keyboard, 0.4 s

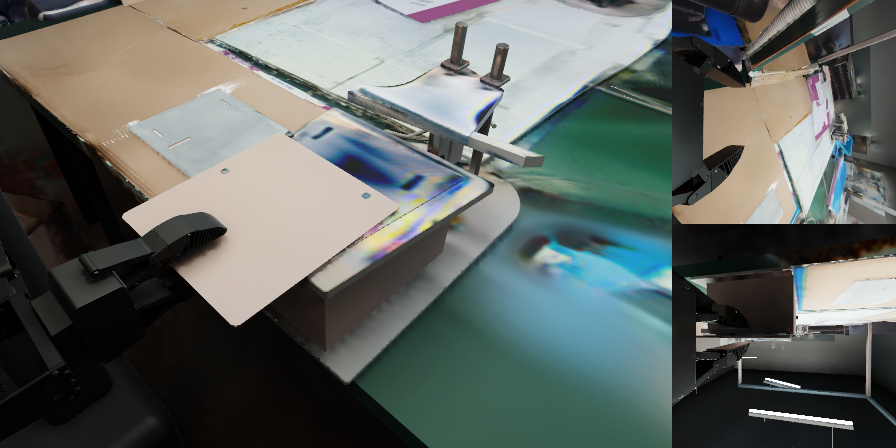R -119 359 351, 73 1 69, 0 -100 0, 26. L -601 290 1150, 75 58 31, 37 2 -93, 94. Camera 501, 0 69 72, 100 0 0

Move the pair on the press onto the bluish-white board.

R> d7 f1 w6 x4
